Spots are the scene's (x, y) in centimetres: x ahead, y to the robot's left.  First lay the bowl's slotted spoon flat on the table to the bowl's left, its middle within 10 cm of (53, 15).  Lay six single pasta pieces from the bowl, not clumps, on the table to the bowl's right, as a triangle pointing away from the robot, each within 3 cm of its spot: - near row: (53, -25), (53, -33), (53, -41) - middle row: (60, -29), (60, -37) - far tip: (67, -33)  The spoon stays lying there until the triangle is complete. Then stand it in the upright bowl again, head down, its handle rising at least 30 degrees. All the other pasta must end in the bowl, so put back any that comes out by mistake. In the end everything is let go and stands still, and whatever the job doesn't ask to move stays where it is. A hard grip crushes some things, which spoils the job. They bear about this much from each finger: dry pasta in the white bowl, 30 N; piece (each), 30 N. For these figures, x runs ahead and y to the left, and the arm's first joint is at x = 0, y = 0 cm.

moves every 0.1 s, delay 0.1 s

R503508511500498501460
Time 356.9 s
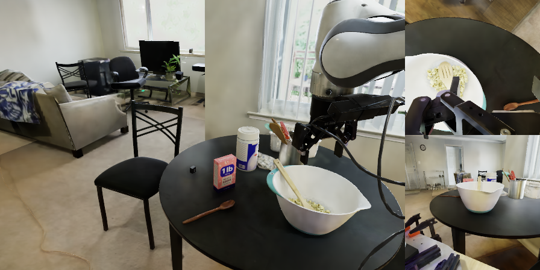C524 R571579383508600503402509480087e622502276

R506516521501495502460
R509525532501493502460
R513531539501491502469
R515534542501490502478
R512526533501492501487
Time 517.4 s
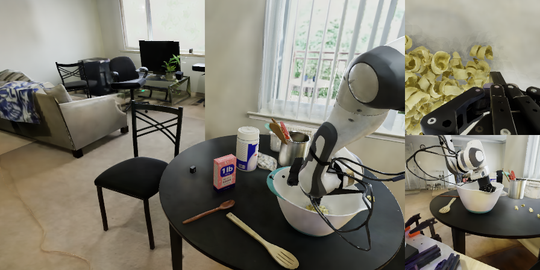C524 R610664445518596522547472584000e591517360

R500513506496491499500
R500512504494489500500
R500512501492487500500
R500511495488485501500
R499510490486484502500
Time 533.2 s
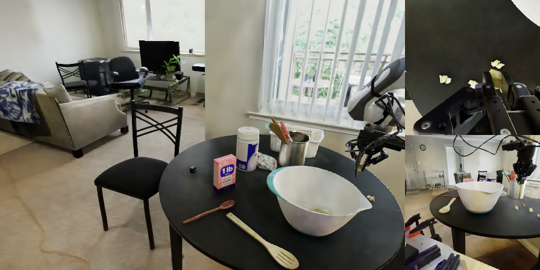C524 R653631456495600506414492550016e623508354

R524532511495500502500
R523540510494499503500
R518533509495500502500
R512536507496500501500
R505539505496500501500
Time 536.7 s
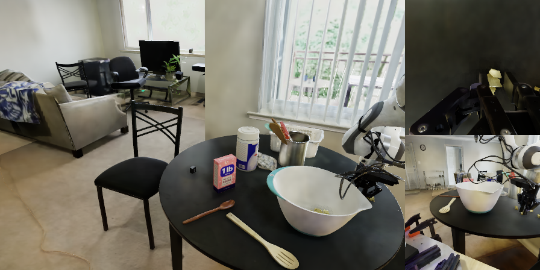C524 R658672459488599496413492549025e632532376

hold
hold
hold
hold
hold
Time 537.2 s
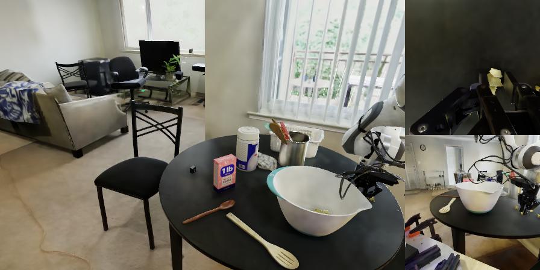C524 R658672459489599496414492550025e631532376

hold
R502487499
R503473500
R504451500501495500500
R504432500502490500500
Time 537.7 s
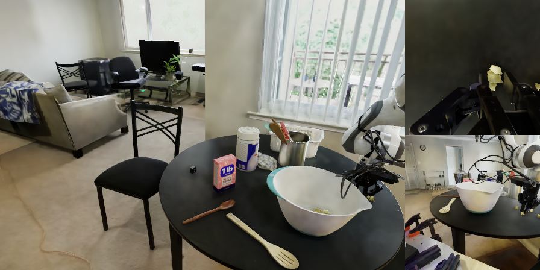C524 R660668460490599495413493549025e631530374

R502419498503486500500
R500414495503483500500
R487419488504479499500
R474427482504475498500
R460448477504476498500
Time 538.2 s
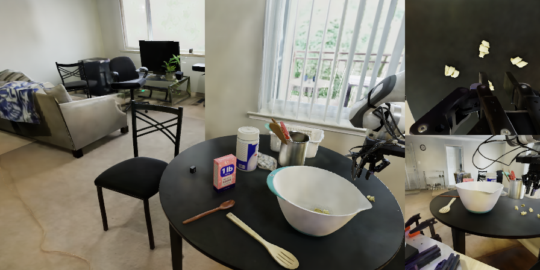C524 R660640463494600498405495532025e628518365

R450466474503479499500
R446479472502481499500
R462489477502486500500
R464494479503487500500
R464496480504487499500
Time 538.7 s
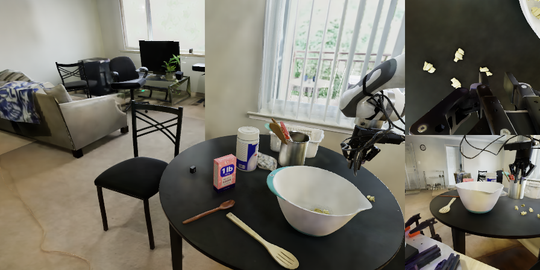C524 R644631458496600498401496514025e622509356

R458497480504486499500
R465496483504488499500
R463496483504489499500
R462496482504489499500
R457496481504488499500
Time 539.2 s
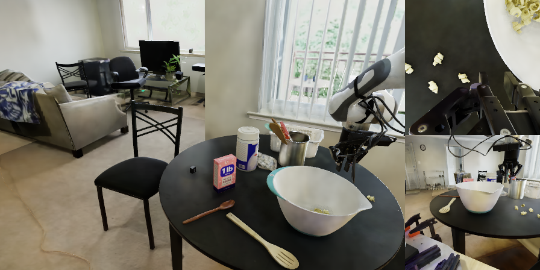C524 R631631454498600499400498502025e619506352

R467496483504490499500
R465498483504490499500
R464500483504490498500
R458503482504489498500
R467502485503491499500
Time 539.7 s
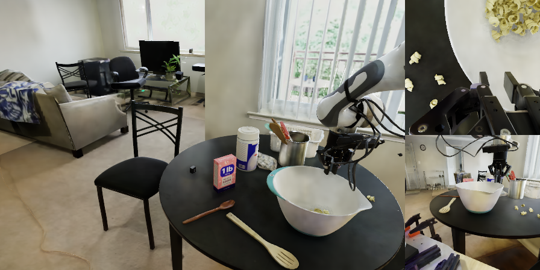C524 R617632450500600501401500490025e615504349

R471511486504489498500
R476520488504485497500
R480523489504485497500
R485531492503487498500
R492534497503489499500
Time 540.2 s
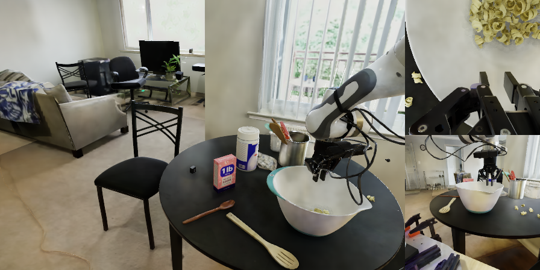C524 R607638446503600503403504477025e613505349

R498535500503490500500
R501532501502491500500
R501527501502492500500
R501517502502494501500
R501513502502495501500
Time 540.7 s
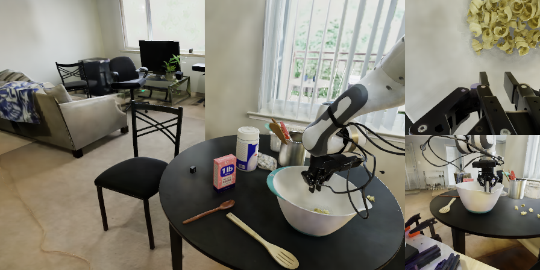C524 R606650446504600504405505471025e612508355

R501510503502495501500
R502510503502496501500
R502511503502496501500
R502511503502496501500
R502511504502496501500
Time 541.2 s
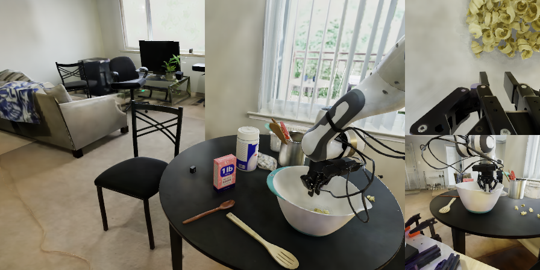C524 R606653446504600504405505470025e612510357

R503510504502496501500
R503507504502497501500
R503504504502497501500
R503502504502497501500
R502500505502497501500
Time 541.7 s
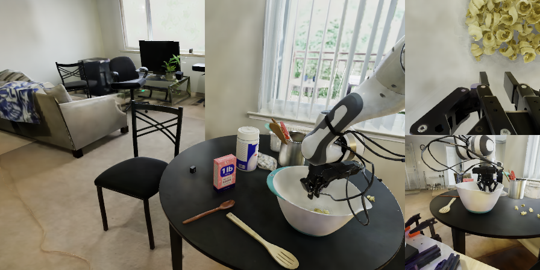C524 R606656446504600504405505470025e612511359

R502500505502497501500
R502500505502497501500
R502501503502497500500
hold
hold
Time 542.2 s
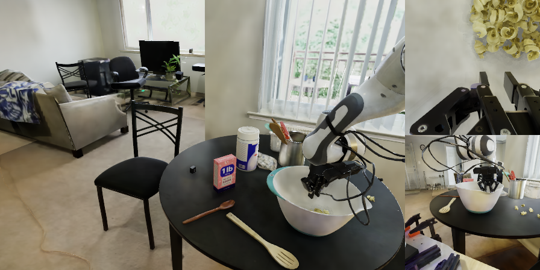C524 R607655447504600506406505468025e612511359

R498501499
R498500498
R499499498
hold
hold
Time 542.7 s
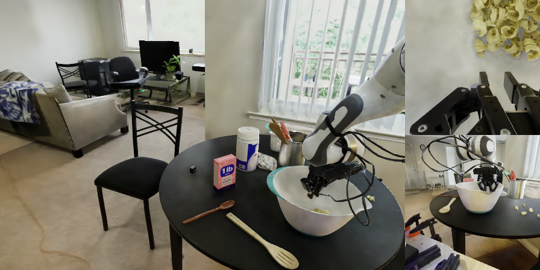C524 R607656447504600506406506467025e612511359

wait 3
R498502496503498498474
R497505494506495496474
R496514493507495495477
R496522492507496495486
R498530496504499497495
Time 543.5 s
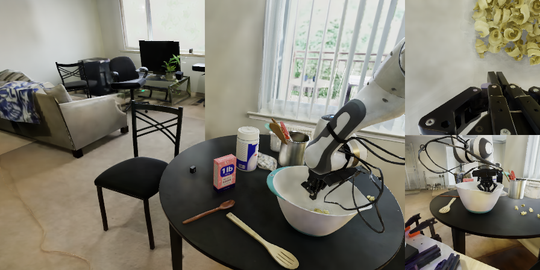C524 R606659446507599513409511461000e611512360

R501536501
R503528505
R504523508
R503518511
R502511511501502498500
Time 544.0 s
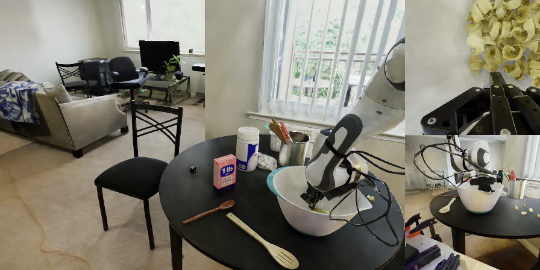C524 R606668444506599514409512460000e610516364

R502508509501502498500
R503507505500503498500
R504507501499505497500
R505506497496506499500
R506506494494506500500
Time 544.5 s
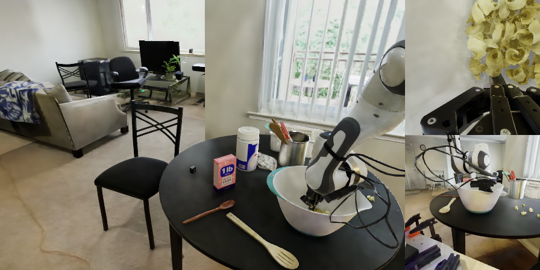C524 R606670444507599514409512461000e610517366

R506504495494505500500
R505503494493505501500
R505502493493505502500
R504501492492505502500
R504500491493505502500
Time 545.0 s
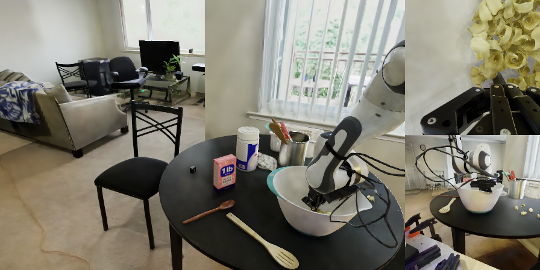C524 R608671441506599509407509464000e611517366

R504499490494504501500
R503499491495503501500
R503498492496502500500
R503497494496502500500
R502497494497502500500
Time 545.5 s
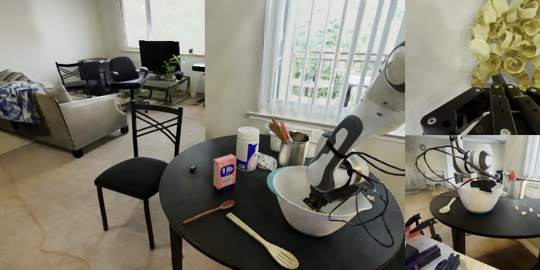C524 R609672440506600506406508466000e612517366

R502497495497502500500
R502497495497502500500
R502497495497502500500
R502496496
R501496498
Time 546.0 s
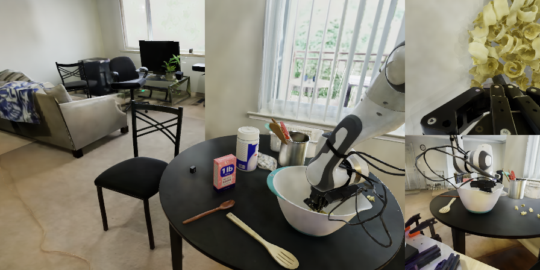C524 R609672438506600504406507467000e612517366

R500497500
hold
hold
hold
hold
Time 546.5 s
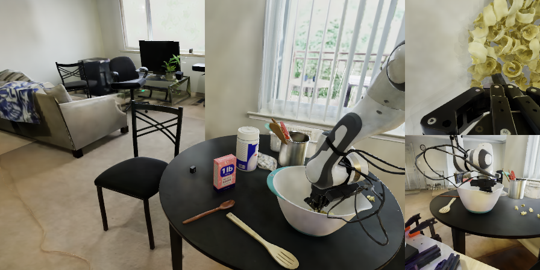C524 R609671438506600503406507467000e612517365

hold
hold
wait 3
R499490503
R498480505
R499470508501495499500
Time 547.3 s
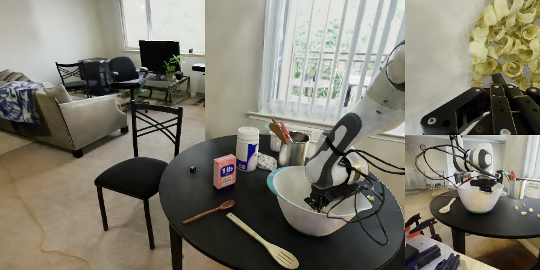C524 R609670438506600503406507467000e612516364

R500463511501491498500
R502466511502485497500
R503472510503481496500
R504481508503482496500
R505488505502485496500
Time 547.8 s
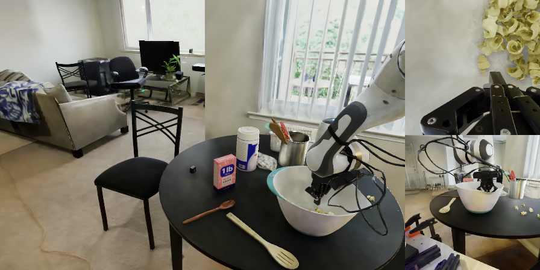C524 R609659443508599508412510453000e612512360

R505494501501490496500
R505497499500494497500
R505498498500496498500
R504498498500497498500
R504498498
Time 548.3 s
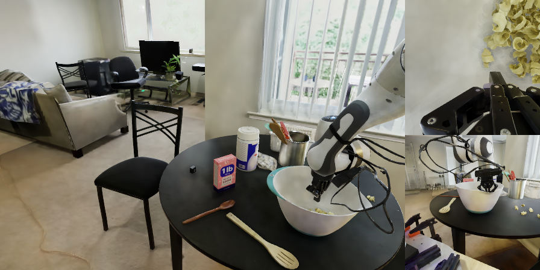C524 R609658444509599509416512447000e612511359

R504498498
R504498498
R503498498
R502498498
hold
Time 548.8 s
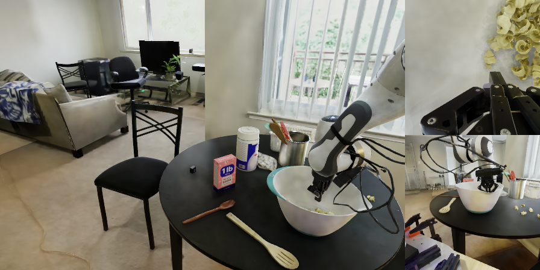C524 R611658444510599509418514444000e612511358

hold
R498500500
R498501500
R498501500
hold
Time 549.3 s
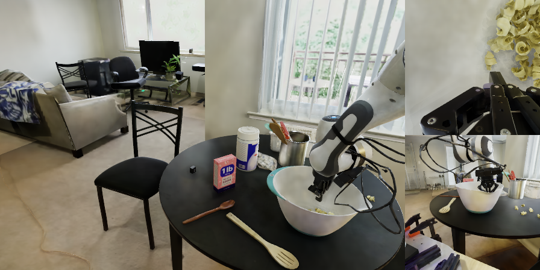C524 R611657443510599509417514445000e613510358

hold
hold
hold
R500504500501498498524
R500507500503496496524
